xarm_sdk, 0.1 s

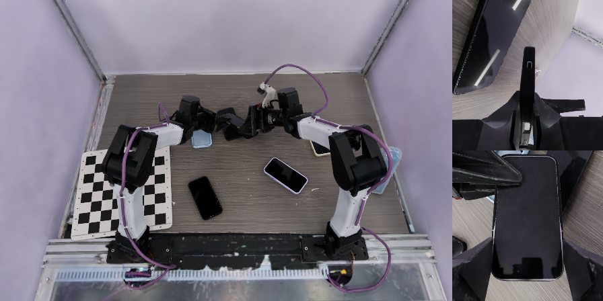R 411 -51 92, 41 77 -50, 58 -64 -51, 75. L 453 28 80, 59 -58 -56, 54 -22 81, 11. Camera -162 16 953, 48 1 -87, -1 -100 -2
right.set_servo_cartesian([410.9, -51.3, 92.3, -134.6, -44.8, 6.7])
right.set_gripper_position(708)
left.set_servo_cartesian([452.8, 27.8, 79.8, 124.6, 10.6, 52.6])
left.set_gripper_position(105)

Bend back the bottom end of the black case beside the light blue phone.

right.set_servo_cartesian([405.5, -48.5, 90.3, -134.5, -44.7, 8.1])
right.set_gripper_position(552)
left.set_servo_cartesian([454.7, 25.6, 93.2, 122.5, 10.9, 52.1])
left.set_gripper_position(0)
